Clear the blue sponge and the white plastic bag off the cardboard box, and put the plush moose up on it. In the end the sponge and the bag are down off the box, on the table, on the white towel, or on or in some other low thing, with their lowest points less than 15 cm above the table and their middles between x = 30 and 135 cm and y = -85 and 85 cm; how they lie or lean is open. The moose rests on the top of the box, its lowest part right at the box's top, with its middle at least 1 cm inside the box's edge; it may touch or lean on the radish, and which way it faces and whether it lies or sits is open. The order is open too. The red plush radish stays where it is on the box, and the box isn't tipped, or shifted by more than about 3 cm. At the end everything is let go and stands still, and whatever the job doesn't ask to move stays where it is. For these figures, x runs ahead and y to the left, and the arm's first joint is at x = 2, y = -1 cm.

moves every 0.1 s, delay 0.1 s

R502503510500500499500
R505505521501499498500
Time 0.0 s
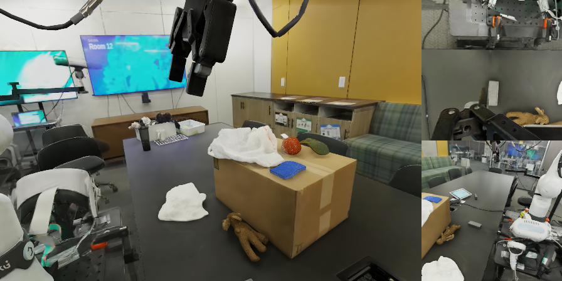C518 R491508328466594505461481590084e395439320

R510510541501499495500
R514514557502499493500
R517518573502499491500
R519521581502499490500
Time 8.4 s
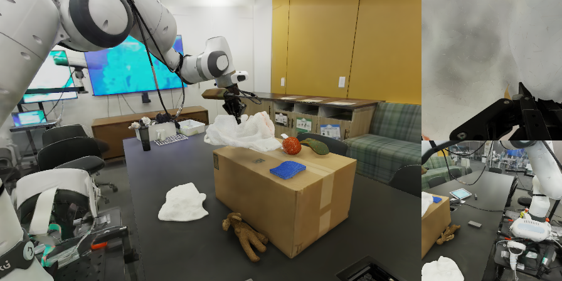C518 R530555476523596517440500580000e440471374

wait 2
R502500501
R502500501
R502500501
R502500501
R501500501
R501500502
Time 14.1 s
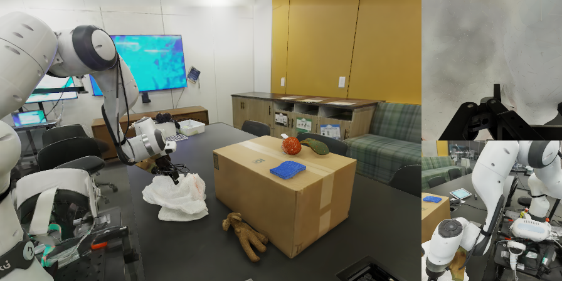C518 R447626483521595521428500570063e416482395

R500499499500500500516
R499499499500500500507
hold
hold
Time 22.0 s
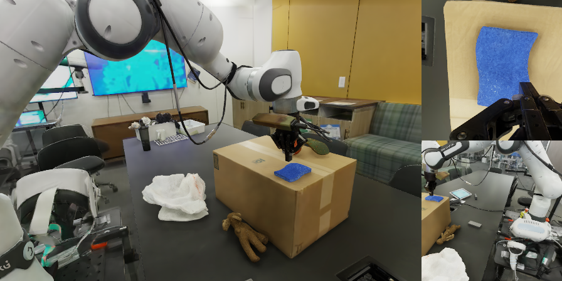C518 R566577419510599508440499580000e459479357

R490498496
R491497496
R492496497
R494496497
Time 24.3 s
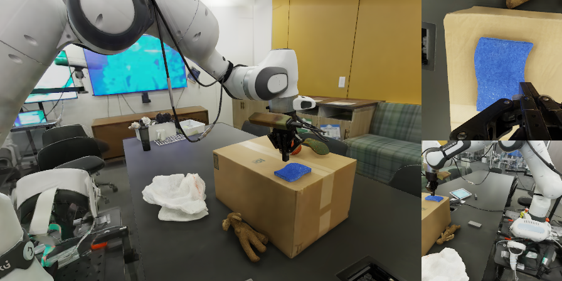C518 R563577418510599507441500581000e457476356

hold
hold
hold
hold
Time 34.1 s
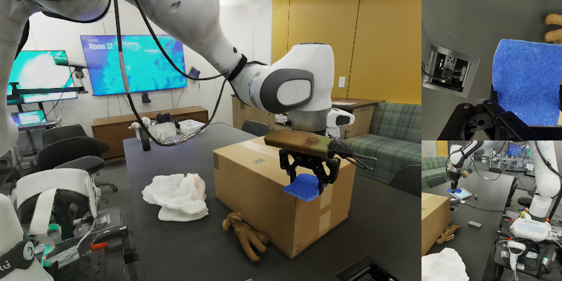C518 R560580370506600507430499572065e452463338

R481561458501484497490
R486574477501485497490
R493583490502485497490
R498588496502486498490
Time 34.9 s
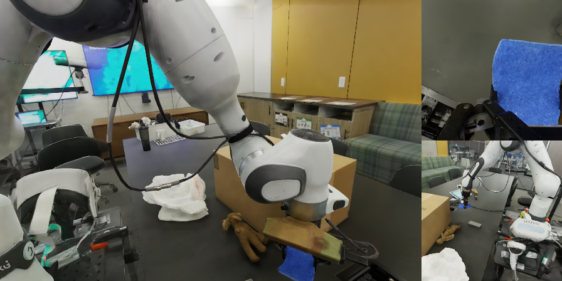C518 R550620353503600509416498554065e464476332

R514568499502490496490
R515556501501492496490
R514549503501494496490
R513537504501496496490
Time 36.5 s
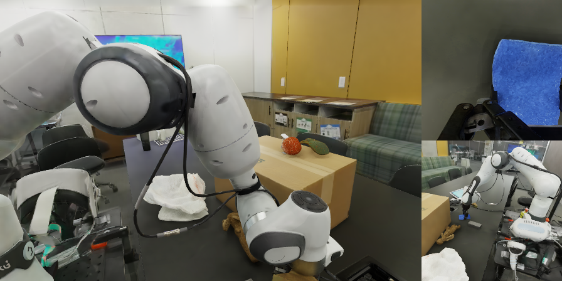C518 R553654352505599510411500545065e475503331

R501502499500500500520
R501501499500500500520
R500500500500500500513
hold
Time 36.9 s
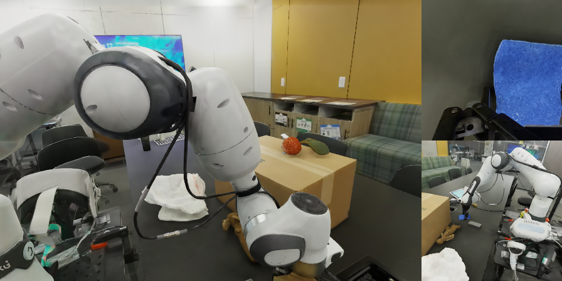C518 R553655352505599511411500545082e476504330

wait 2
R499490499
R498480498
R495461499
R491444500
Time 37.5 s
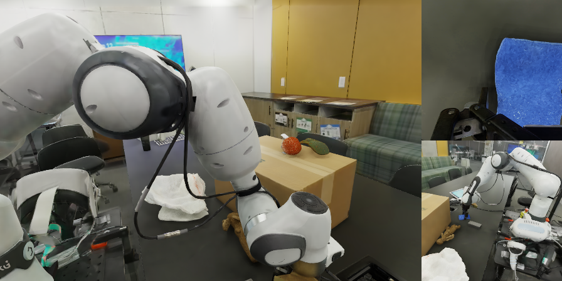C518 R554654352506599511411501545084e475503330

R477432515498491498500
R463426529496482496500
R450431544494476494500
R442437553493473493500
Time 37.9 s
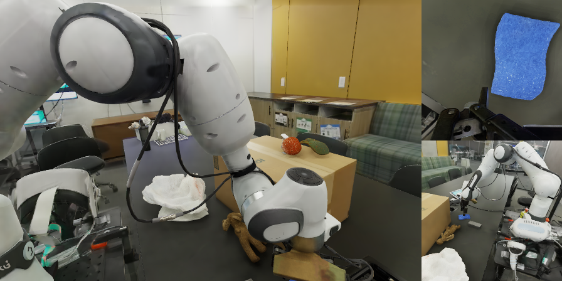C518 R555641356509599511408504539084e472493330

R436451558493472492500
R436461558492472491500
R437473556492473491500
R440481555492473490500
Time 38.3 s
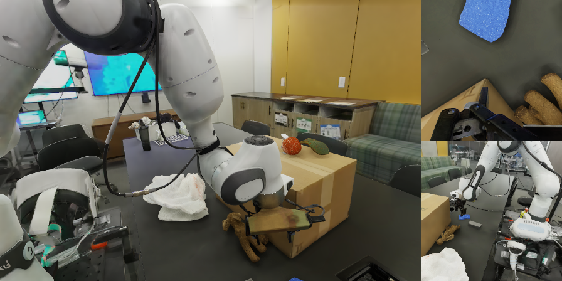C518 R540626380516598510401515506084e463478342

R443485555493475490500
R446486555493476490500
R452486549494479491500
R459486543495482491500
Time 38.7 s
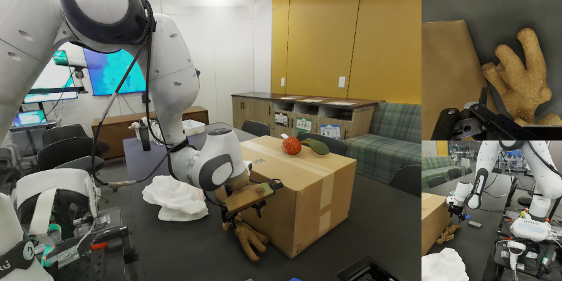C518 R524625400523597510406524475084e454474358

R470486530496487493500
R478487520497491494500
R488488506498496496500
R495489497
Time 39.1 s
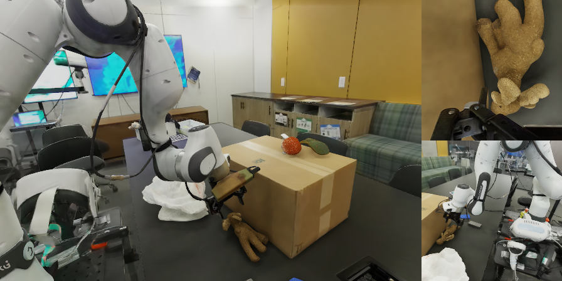C518 R515624413527596511414529459084e446473369

R498490492
R499490491
R498491492500503500500
R497491494
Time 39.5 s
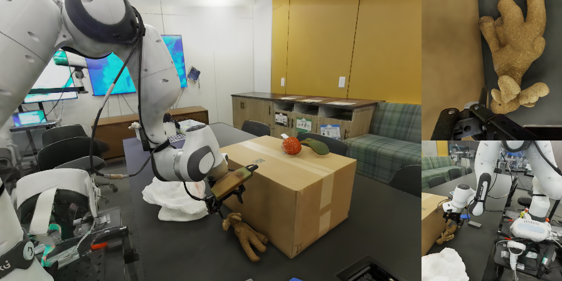C518 R514623413529595510415530457084e444473371

R496493497
R497495498
R498498499
hold
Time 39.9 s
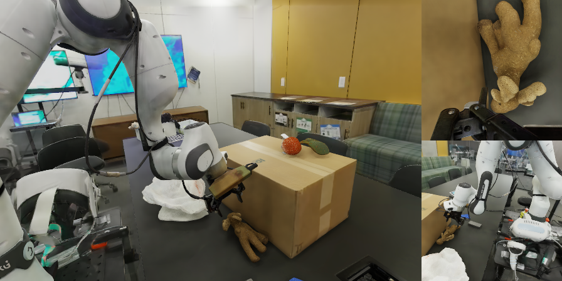C518 R514621412529595510414531458084e443471370

hold
R501502500
R501502500
R501502500
R501502500
R501502500
R501502500
R501501501
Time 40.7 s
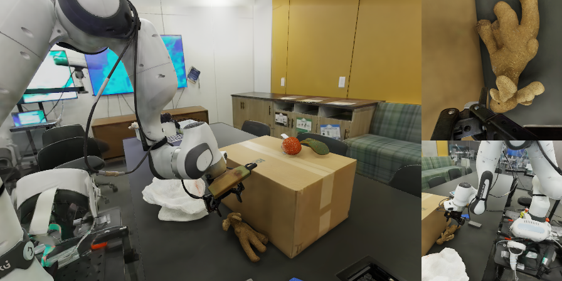C518 R513621412529595510414530459084e443471370

R502501501
R502501501
R506511503
R510522505500500499500
R514536507501501498500
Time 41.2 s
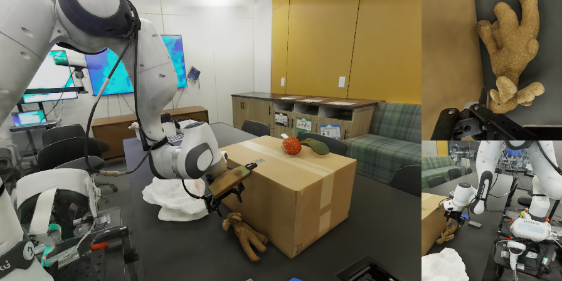C518 R513621412529595510414530458084e443472370

R518547509
R518544509502501497500
R519544510502501497500
R518540510503501497500
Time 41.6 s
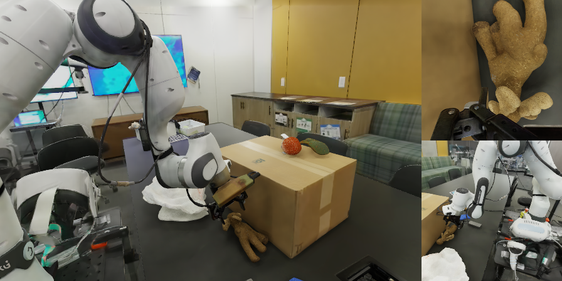C518 R516631413529596508414529458084e447479374

R517534510503501498500
R515530509503501498500
R514526508504501498500
R513523507504501498500
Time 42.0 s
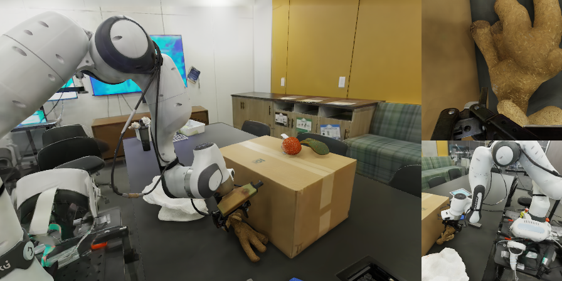C518 R519640414529595507414529458084e450488377

R511520506504501498500
R509515506504501498500
R508513506504501499500
R507513505504502499500
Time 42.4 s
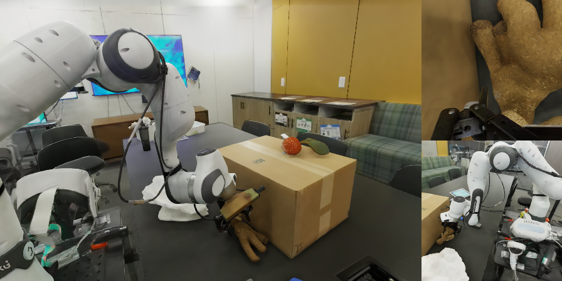C518 R521645415530595507414530457084e452493378

R507513505504502499500
R506514505504502499500
R505513505504501499500
R504510504504501499500
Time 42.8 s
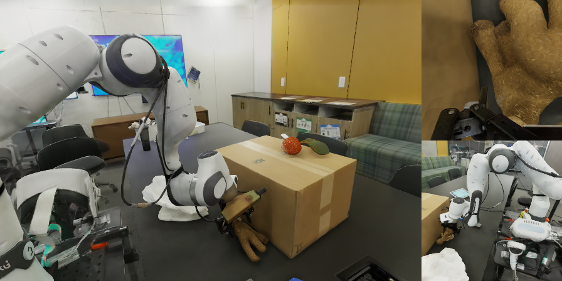C518 R522647415530595507415530458084e453495379

R504508504504501499500
R504505504504502499500
R503504504504502499500
R503504503504502499500
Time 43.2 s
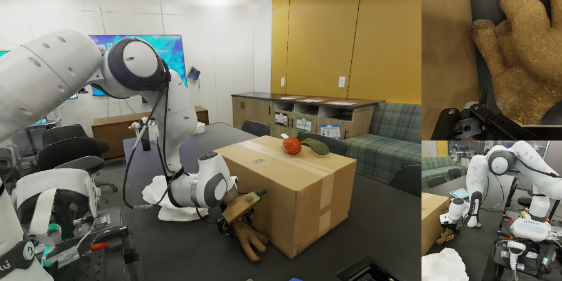C518 R523649415530595507415530457084e453497379

R502504503504501499500
R501504502504501500500
R501504502
R501502501
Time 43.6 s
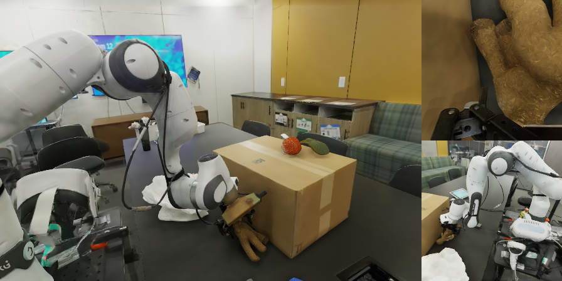C518 R523649416531595509414532460084e453498379

hold
hold
hold
hold
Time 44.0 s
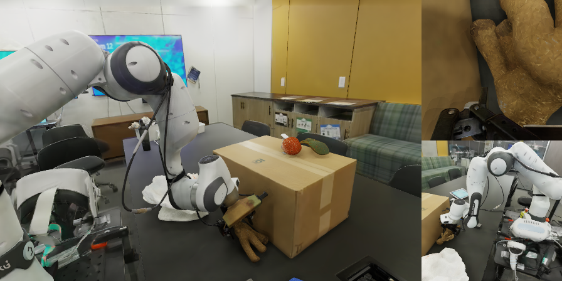C518 R524650416531595510414532461084e454499378

hold
hold
hold
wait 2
R499499499499500500460
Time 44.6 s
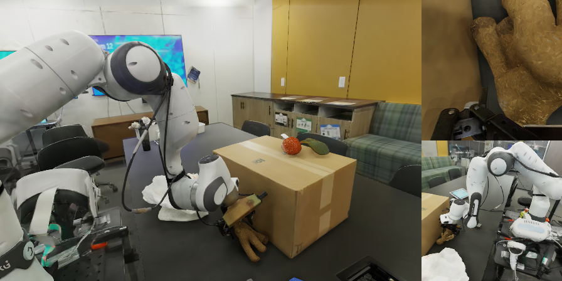C518 R524650416531595511414532460084e454499378

R499499499499500500460
R499499499499500500460
R499499499499500500460
R499499499499500500460
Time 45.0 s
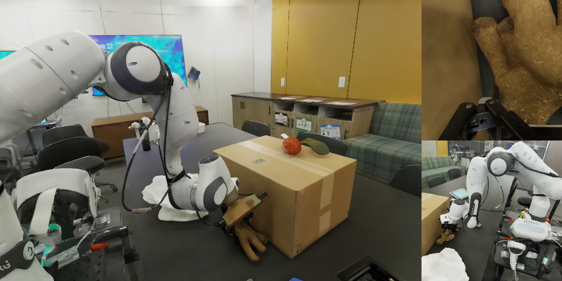C518 R524650416531595511414532460057e454499378

R498501498499500500460
R497502497499500500460
R497502497499500500460
R497502497499500500460
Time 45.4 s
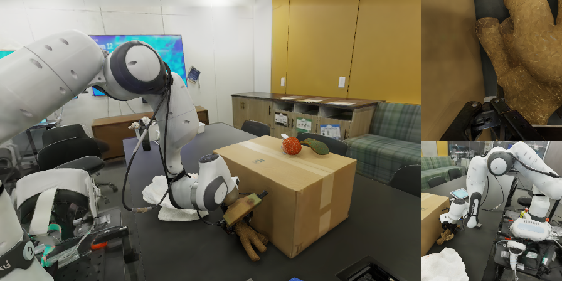C518 R524649417531594511414533460052e454498378

R497502497
R498502497
R498502498
R498502498
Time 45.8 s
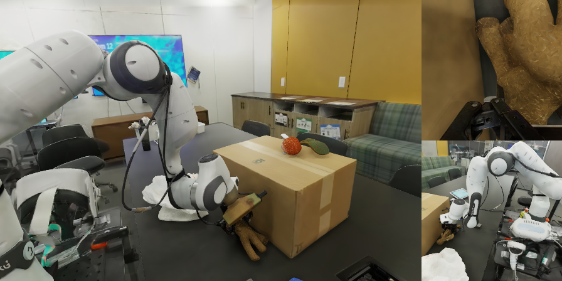C518 R524649417531594510415533459052e454498379

R495491497
R491480496
R484465494
R479450494
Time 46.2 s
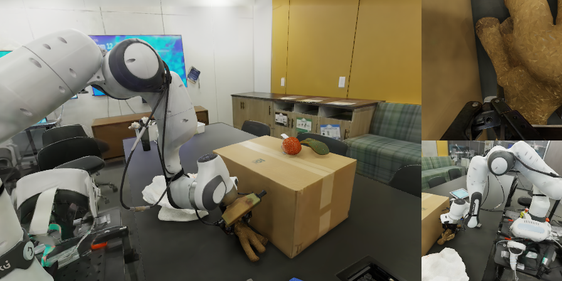C518 R522648415531595510415532459051e453496379

R479447495501501500460
R480449496501501500460
R486461498502501500462
R493473500502501500463
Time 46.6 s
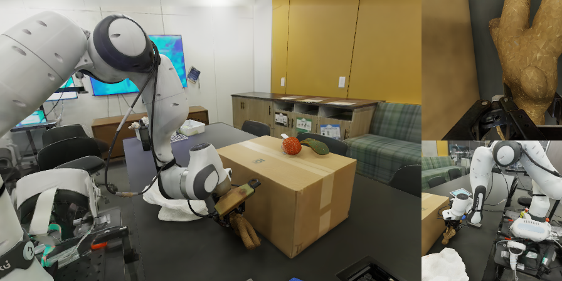C518 R517638413530595509415531458037e448486378

R499482502502501500463
R503487503501501499463
R505489505
R506489506
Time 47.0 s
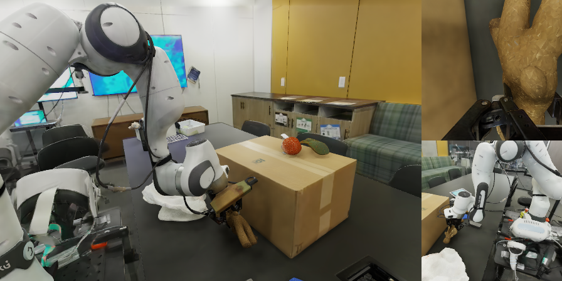C518 R514635412530595509414531459037e447482377

R505489506
R504492505
R502495503
hold
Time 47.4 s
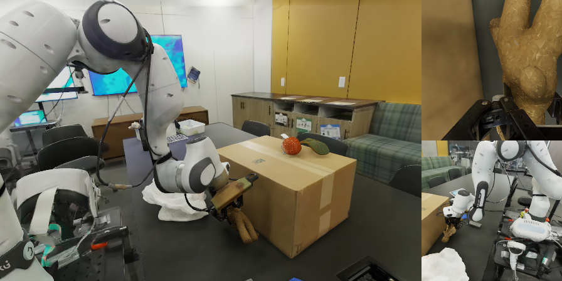C518 R516632413531595510414532460037e446481377

R499502499
R499502498
R499502498500499501464
R500502499500499500465
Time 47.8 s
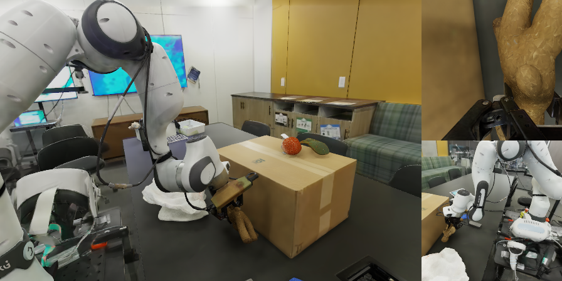C518 R516632414531595510414532460035e446481377

R500501499500500500465
hold
hold
hold
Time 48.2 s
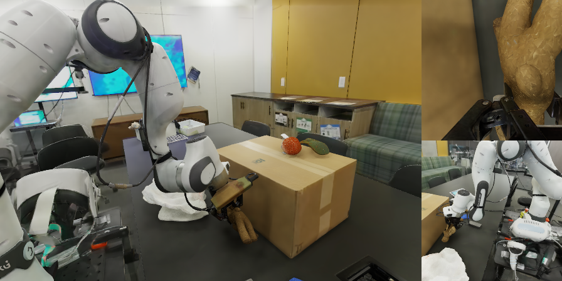C518 R516632413531595510414532460035e446481377

hold
R501490501501500499490
R501480501502500498490
R501459501503500496490
R499441501504501495490
R497422501506501493490
R494410501507501492490
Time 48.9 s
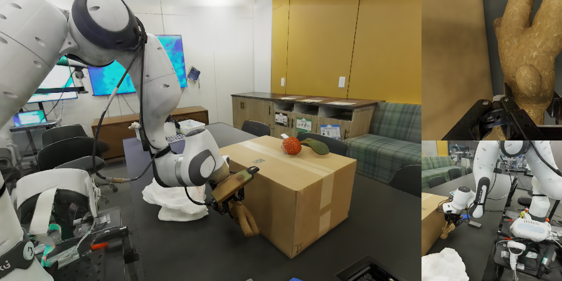C518 R518623414534593511415536461035e442475374

R492404500507501492490
R490402499507501492490
R489403499507501493490
R489405499507502493490
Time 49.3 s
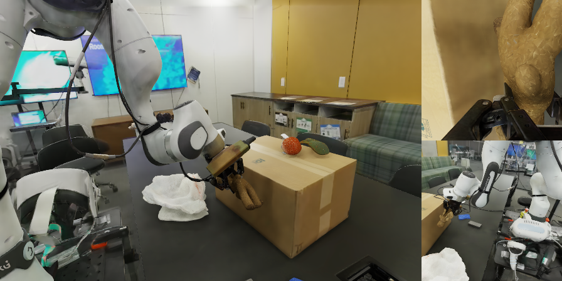C518 R519596414544589516419546464035e430460367

R502413507507502493490
R515420516508502492490
R536443528508501492490
R555463537507501491490
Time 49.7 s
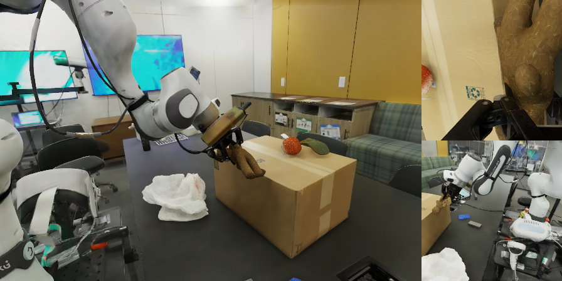C518 R522570417552583522423556470035e418449358

R572481545506502491490
R582494550505502490490
R583508552503502493490
R580519553502501495490
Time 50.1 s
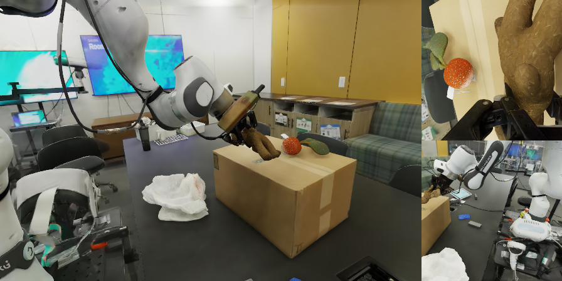C518 R538561426558577526427564475035e424452360

R562531544501500497490
R545538533
R528537523
R517532517
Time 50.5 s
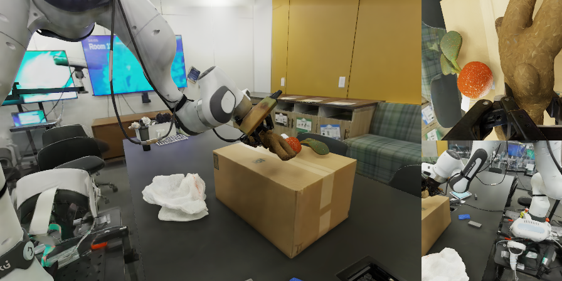C518 R554568435560576526429565475034e435463368

R512524515
R510518513503500498490
R509512512504500498490
R508507511504500498490
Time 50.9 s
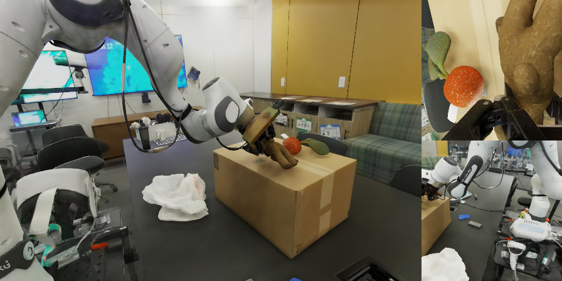C518 R555576436560576525428565474034e439468371

R508503511503500498490
R508502510503500498490
R507501510503500498490
R507503509503500498467
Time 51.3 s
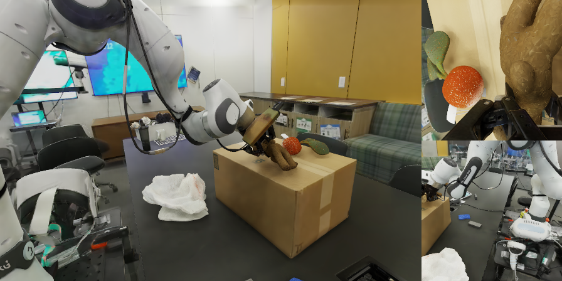C518 R556576437560576525428565475032e439469372

R505504508502499499468
R503505506501499499468
R501505503500499500540
R500505501500499500540
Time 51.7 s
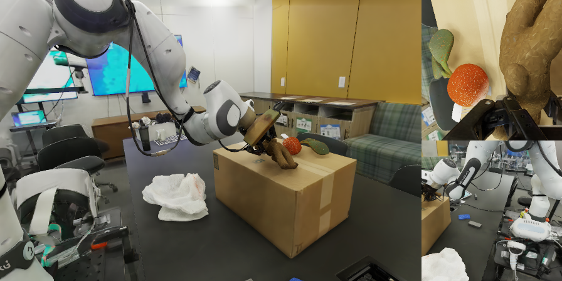C518 R557576439561574527429567477030e440471373

R499504499499499500540
R500501499500499500540
R501496499500499499536
R501494499500500500527
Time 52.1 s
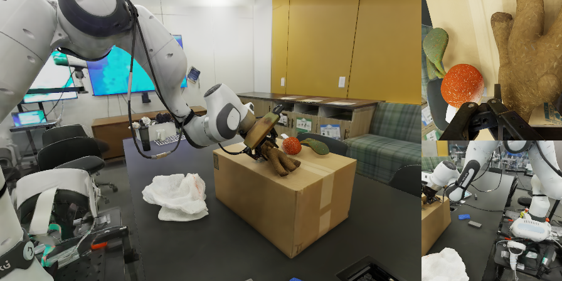C518 R557579439561575527429566476062e441472374

R500495499500500500517
R499496499500500500508
R498498499
R497498499
